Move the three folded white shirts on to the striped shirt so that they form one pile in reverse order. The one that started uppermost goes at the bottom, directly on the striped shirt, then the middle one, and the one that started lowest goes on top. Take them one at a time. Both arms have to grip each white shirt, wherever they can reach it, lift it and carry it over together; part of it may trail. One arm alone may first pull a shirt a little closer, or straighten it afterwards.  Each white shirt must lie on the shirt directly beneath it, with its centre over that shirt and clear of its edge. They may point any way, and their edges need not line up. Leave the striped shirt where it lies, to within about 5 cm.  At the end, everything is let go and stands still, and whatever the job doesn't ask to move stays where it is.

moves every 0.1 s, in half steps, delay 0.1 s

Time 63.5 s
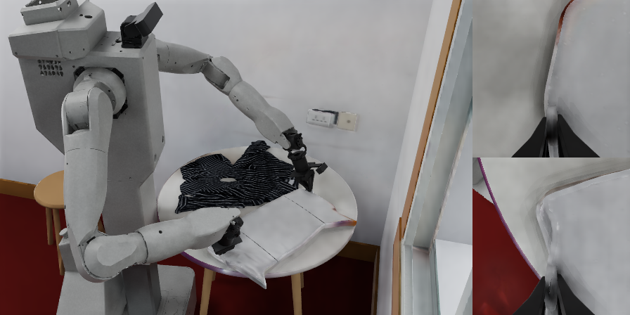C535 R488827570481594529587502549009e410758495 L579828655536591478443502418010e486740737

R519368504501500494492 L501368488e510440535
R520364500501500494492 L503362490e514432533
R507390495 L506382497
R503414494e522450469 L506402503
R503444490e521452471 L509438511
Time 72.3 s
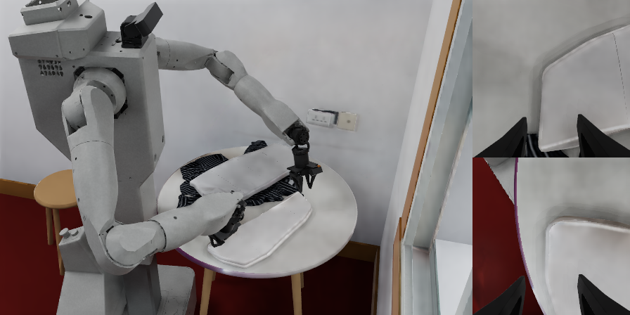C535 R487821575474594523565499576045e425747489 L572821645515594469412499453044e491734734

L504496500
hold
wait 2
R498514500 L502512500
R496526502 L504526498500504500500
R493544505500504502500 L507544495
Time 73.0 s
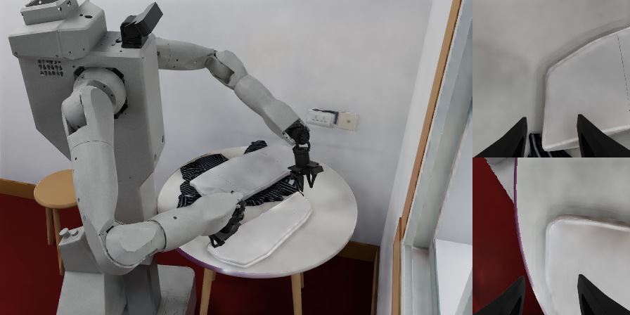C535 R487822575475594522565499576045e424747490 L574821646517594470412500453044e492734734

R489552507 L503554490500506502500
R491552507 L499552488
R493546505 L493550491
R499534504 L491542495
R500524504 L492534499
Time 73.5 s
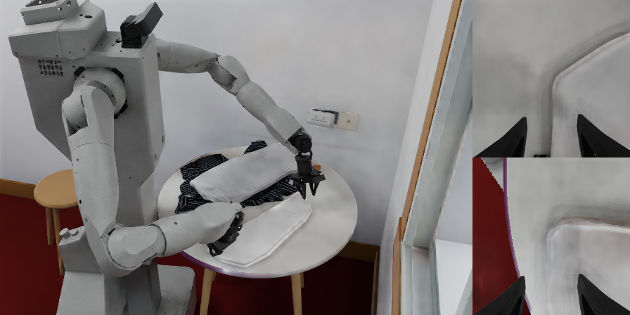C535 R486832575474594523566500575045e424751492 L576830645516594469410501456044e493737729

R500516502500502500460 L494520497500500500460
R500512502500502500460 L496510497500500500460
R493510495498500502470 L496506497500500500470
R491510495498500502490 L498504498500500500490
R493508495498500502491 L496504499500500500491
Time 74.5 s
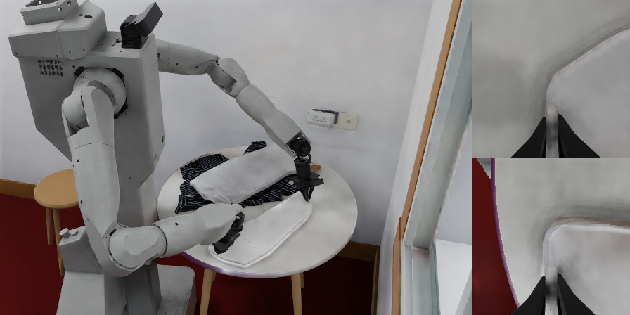C535 R487834576475594524566499575009e424751493 L575833644516594470410501456010e493738729

R511398509 L491396495
R520370514 L501368496
R526362511503500496492 L511358495
R513386504 L512380497
R504410500 L512402502
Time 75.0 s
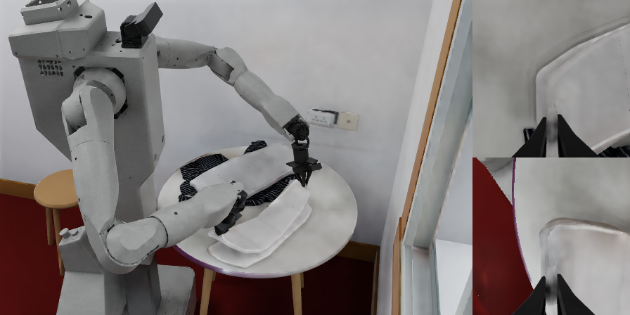C535 R489810578475594523567500574009e426745489 L571811642514594470410499456010e493730735

R498444500 L509434505
R498460502 L507456505e508460513
R498478502 L507476505e507468507
R498486502 L513478504
R500492500 L516478502
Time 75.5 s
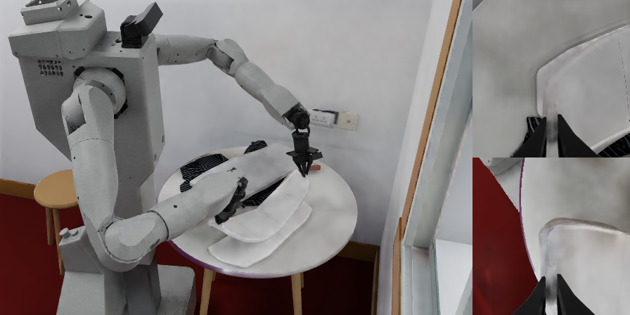C535 R488800578474594523567500574009e427741487 L570801642513594470410499456009e494723738

R500494500 L512484502
R500494500 L508488501
R498494502 L506492499
R498496502 L504496500
R498498502
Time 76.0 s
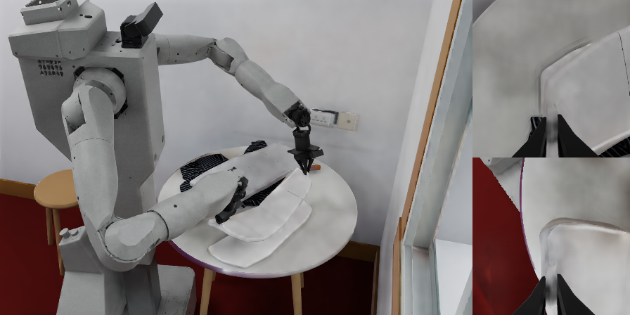C535 R489799577475594523567500574009e428741487 L571799642515594470410500456009e494722739

hold
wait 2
R496498515 L499498512
R495496529 L497496527
R490492568 L494492565
R486490598 L489492594500500502492
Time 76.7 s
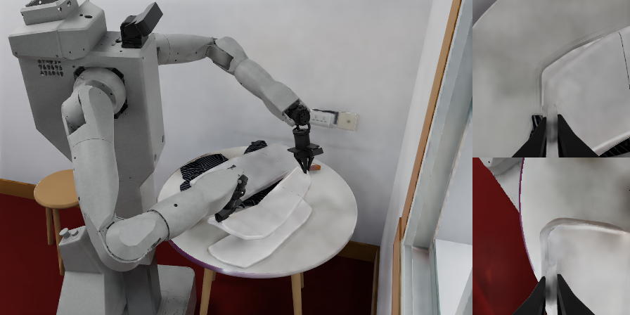C535 R488798580474594522567501574009e430742489 L571798645515594469410500457009e492721741

R483486627502500498492e569532554 L487490625
R483484639e580530563 L489488638502500500492
R487480643504500498492 L489486640
R490480644 L491484638
R485488643 L487490637e429490565
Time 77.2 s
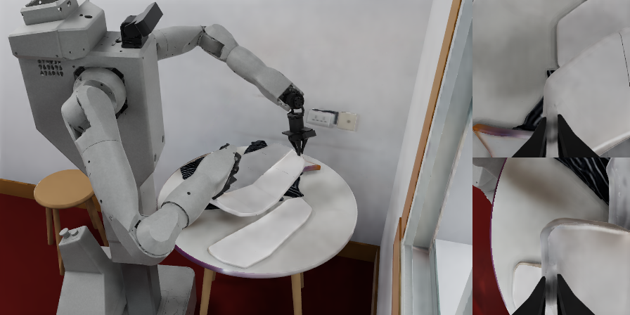C535 R484795609475594523568500573009e445750502 L568796673514594468409499458009e481714757

R480496646500502500492e589522598 L483498637502500500492e429498559
R478498652e592514606 L479510638
R483494655e591512616 L469526637
R485498659e578518627 L477522638500498504492
R484510661502502498492e569520635 L481522637
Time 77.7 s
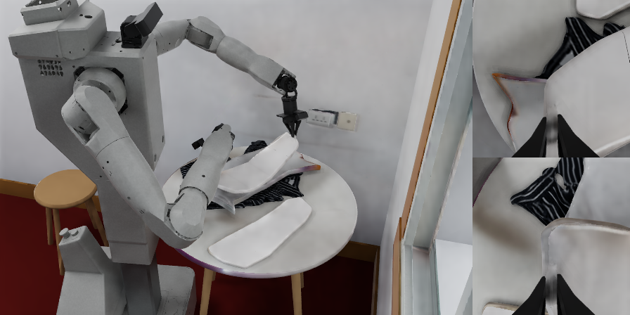C535 R479795640474594523569501573009e461757524 L565794704514594468408500460009e467711770

R482532647e550526627 L485540625502500502492e457512524
R480550635e531530621 L485564611e467524512
R483574589e504534580 L486600570e489540495
R483586544 L482628536501498506492
R477582509 L485614506501498506492
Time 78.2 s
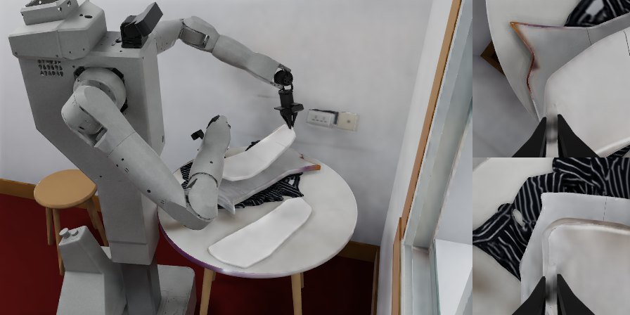C535 R477805666477594525569498572009e469762545 L565804730516594469408502460009e459713773

R485572494 L495586489
R495558495 L509556491
R496552497 L508552499
R492542497 L500546500
R488534498 L496540499
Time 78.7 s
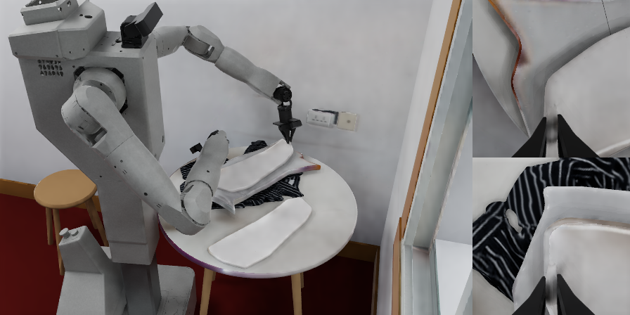C535 R475820665476594524570499572009e464767546 L565822730514594469408501460010e463720769

R492520499498502500537 L496524497500500502537
R494514499498502500537 L496514499500498502537
R496508499498502500530 L492510499500498504530
R504504501500502498509 L490510497500500504509
R506504501 L488512498
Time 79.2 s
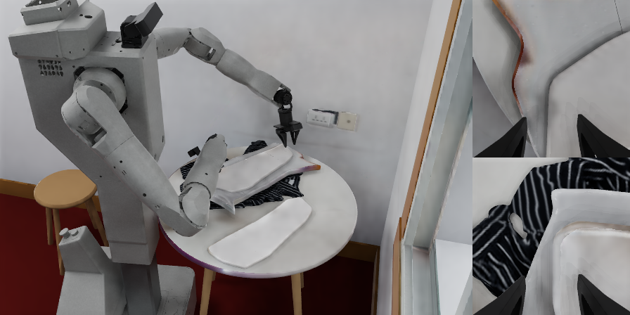C535 R473823665475594524569500572044e463768546 L566824730516594469408502460044e464722768

R508504501 L488510498
R506504501 L492508497
R504502501 L494506499
L496506497
L496504500
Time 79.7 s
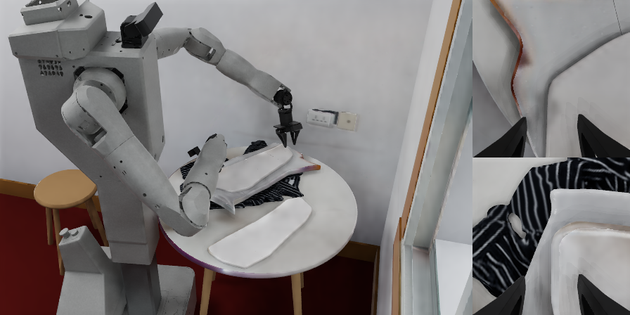C535 R473823665475594524569500572044e463768546 L566824729515594469408502460045e464722768

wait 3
R500486500 L498486500
R500470500 L498470500
R504438483 L504436485
R508414465 L511408474
R524430416 L521418429500496496500
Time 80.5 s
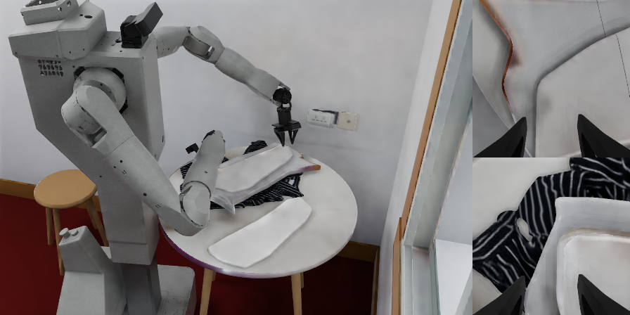C535 R471816664474594524569500573044e463766544 L563820727512594469408499460045e464720769

R533464375 L528442388498496496500
R531494343 L521478360498498498500
R525506330e442456360 L511496343e543544456
R527504327e432450361 L513502347498500500500e542550450
R529504323e425446362 L512508355
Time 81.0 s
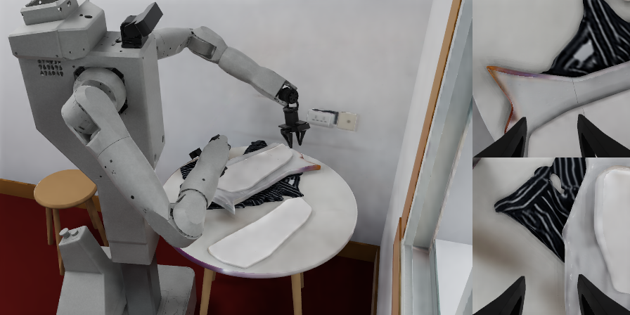C535 R477809639475594524569500572044e459758523 L569808701516594469410501457045e469721764

R530510315e415440365 L502520357500498502500
R529514309e407436370 L508514356
R520512352e428450404 L507506406
R520516348e422450409 L510506404496500500500
R521520344e421448417 L515512395
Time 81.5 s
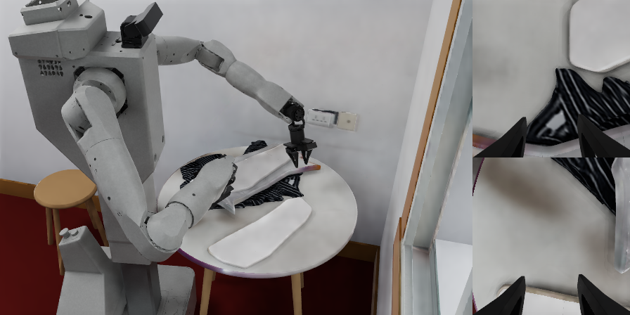C535 R482811609475594524569499573044e445749501 L571811671515594469410500456045e480731750

R520536352 L519530389
R518550365 L508542368498500500500
R514556400 L499552391
R508552431498504502500 L499558424
R504536463 L502542464e516510466
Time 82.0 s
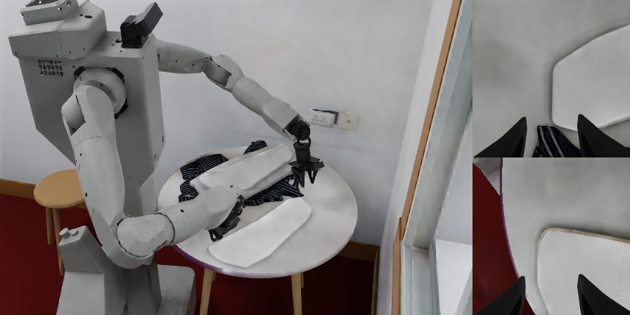C535 R487820579476594524570500571044e432740488 L574819647516594469411500454045e488739735

R501526476 L506526483e514496482
R499512488 L507506493
R499504494 L519486494
L515482494
L509490495
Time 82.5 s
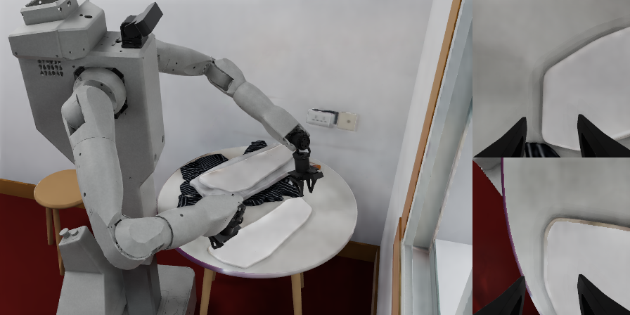C535 R487824576476594525570500571044e430740487 L573825644515594470412499453045e489741731

L506496497
L506496497
L504496498
L504496500
L502498500
hold
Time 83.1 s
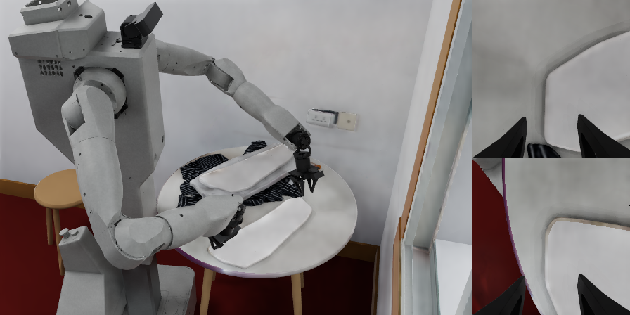C535 R487824576475594525570500571044e430740487 L574824644516594470412500453045e490741731

hold
hold
R498512502 L500514500
R496524502 L500528500
R492542503 L500546500
R489552507500502502500 L494560499500502502500
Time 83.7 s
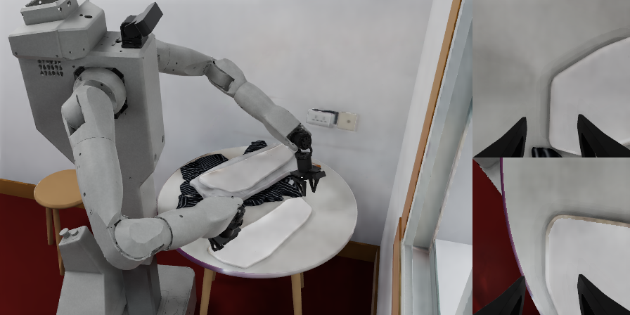C535 R487827576476594524570500571044e430741488 L576825644517594469412501453045e490741730

R491550507 L488564499
R495546505 L488558499e504510483
R500534502 L494540499e504504487
R500526504 L498528500
R500514504500500500460 L502514500500500498460
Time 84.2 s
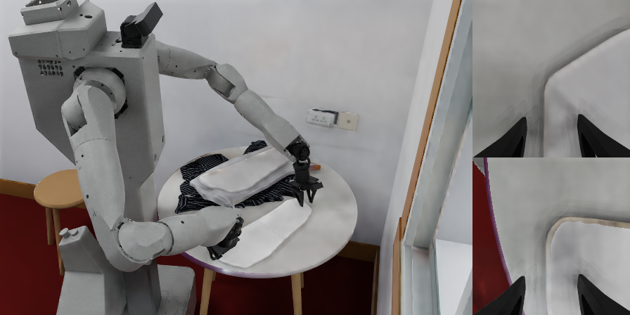C535 R486837576476594525571500571044e430745490 L575838644515594469411499454045e490744726

R498510502500500500460 L498508500502500500460
R491510495498500502470 L496506502502500500470
R491508495498500502490 L496506502500500502490
R491508495498500502492 L496506500500500502491
R494508497498500502492 L496506502500500502492
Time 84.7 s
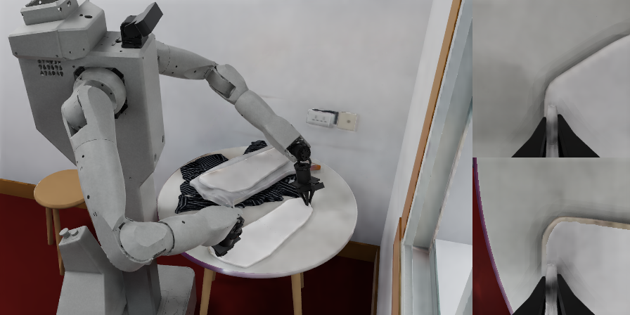C535 R487838578477594526571498571009e430746491 L576838643517594469411500454010e490744725

R494508497498500502492 L496504500500500500492
R494494497 L494492501
R496482499 L494480499
R500448502 L491446495
R511416507 L492416497
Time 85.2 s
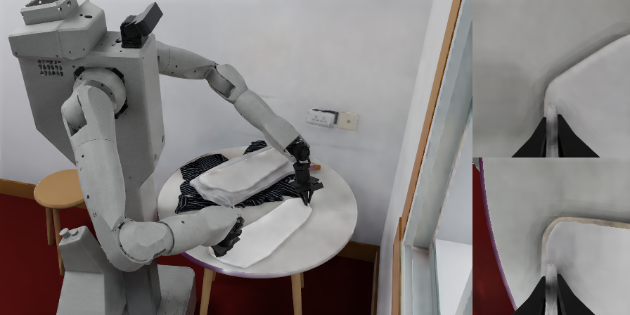C535 R486837577475594525571500570009e430745490 L574837643516594470411500454010e490743726

R515386510 L500384498e509444543
R525370509501500494492e498468480 L508362497e515432542
R519376506e496472482 L514360496
R506392499 L516372502
R496418499 L511402507
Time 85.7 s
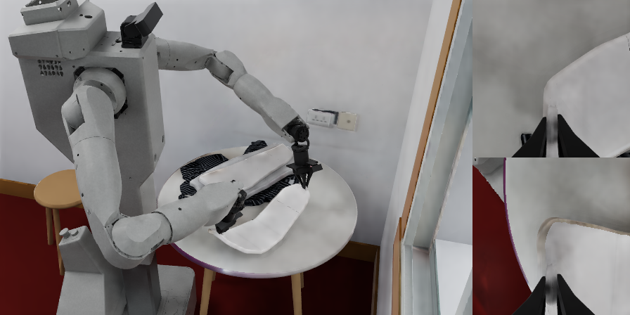C535 R489810579477594525571499570009e430739486 L571812641515594469411499454009e492733734

R500428498 L507422505
R504448501 L504446503e512454515
R506462499 L508458503e513452510
R504480498 L515466504
R502490498 L515474504
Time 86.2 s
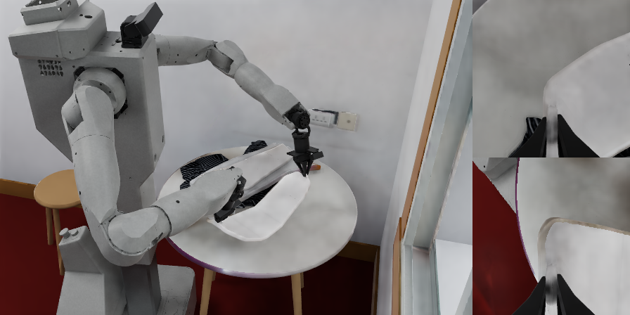C535 R488799579476594525571500571009e430734484 L571800642514594470412499453009e494725738

R502492498 L510486503
R502492498 L506492503
R502492498 L506490503
R504492498 L506490501
R504494500 L506492501
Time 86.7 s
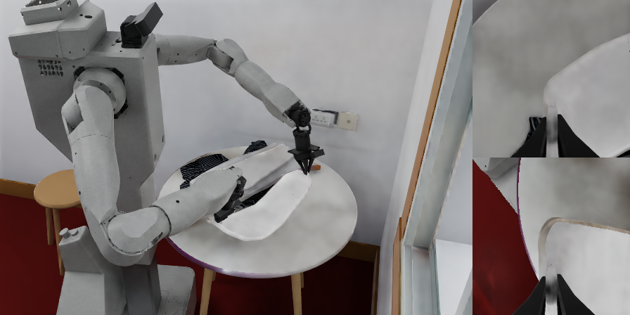C535 R488799579475594524571500571009e430734484 L571799642515594470411499454009e494723738

R504496500 L506494501
L504494501
hold
hold
hold
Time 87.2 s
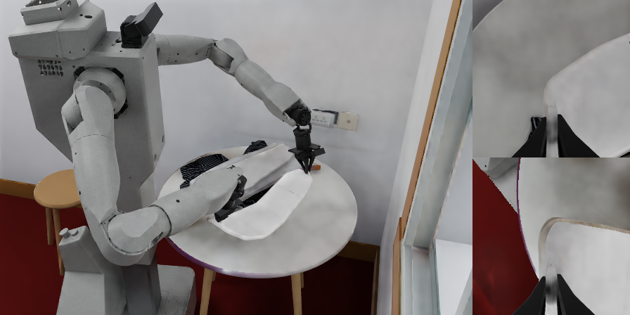C535 R488798578476594524571500571009e431734485 L572798642516594469411500453009e494723739

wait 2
R496498517 L498498516
R494496533 L496496531
R489492576 L493494575
R485488611 L489492608502500500492e460460569
R483484639504500500492 L485490643e444456586
R480484650 L487484655502500502492
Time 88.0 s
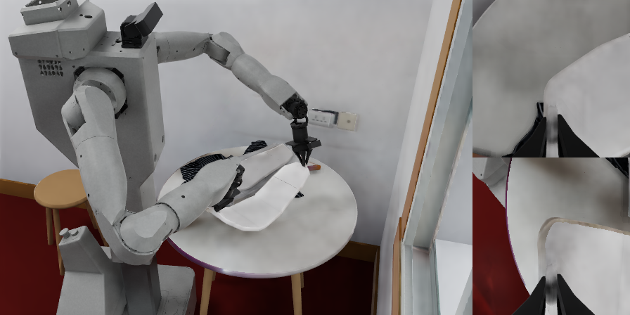C535 R486796593476594524572501570009e438739491 L570796655516594469411500455009e488718748

R480486652 L487484655
R479488656 L486488651
R478492662500500498492e597538613 L482498649e422490566
R477496672e600534627 L480504650e421498560
R480500680500502498492e598534641 L477516654502500500492
